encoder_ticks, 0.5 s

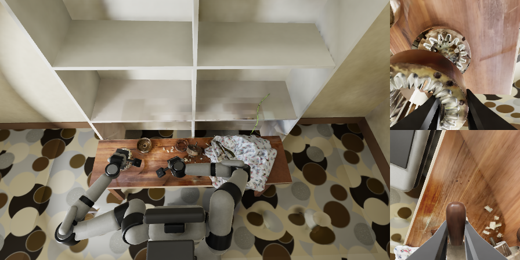R joints -48 24 -82 -116 -37 61 -79, 334 24 107, 0 -4 -100, 91 41 -2, 17. L joints 38 85 46 -147 -23 22 -82, 381 333 165, 24 21 -95, -96 22 -19, 26. Camera -121 -45 1342, 51 -3 -86, -4 -100 1
1498,2325,1120,731,1622,2737,1145,17,2475,3014,2573,376,1786,2303,1112,26

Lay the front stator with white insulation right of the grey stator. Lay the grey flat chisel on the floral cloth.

1482,2403,1139,695,1625,2645,1161,0,2479,3099,2583,365,1862,2389,1146,0
